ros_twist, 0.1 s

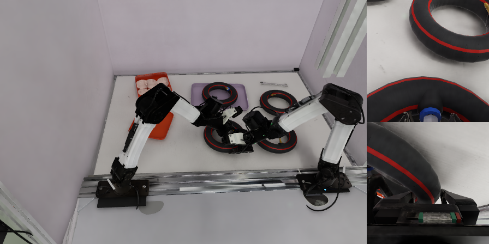R 178 -53 29, 19 64 -74, -92 -15 -36, 43. L 263 -82 51, 12 -81 -58, -97 -21 9, 31. Camera -560 187 939, 71 -3 -71, -4 -100 0

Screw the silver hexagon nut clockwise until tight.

right_twist: {linear: {x: 0.000, y: 0.000, z: 0.006}, angular: {x: 0.00, y: 0.00, z: 0.00}}
right_gripper: {position: 0.034}
left_twist: {linear: {x: 0.001, y: 0.003, z: 0.005}, angular: {x: -0.24, y: 1.69, z: 1.21}}
left_gripper: {position: 0.032}
